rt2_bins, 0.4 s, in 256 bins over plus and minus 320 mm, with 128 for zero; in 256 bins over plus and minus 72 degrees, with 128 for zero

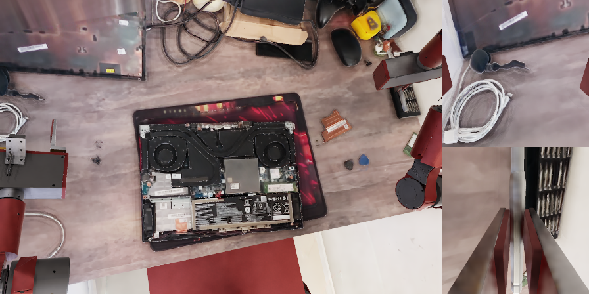R 456 -430 78, 0 -38 -93, -3 -93 38, 9. L 461 413 78, 92 -2 -39, -15 -94 -30, 92. Camera 252 168 686, 18 -20 -96, -17 -97 17

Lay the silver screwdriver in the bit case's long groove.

0 131 125 130 127 129 129 255 128 128 128 128 128 128 3
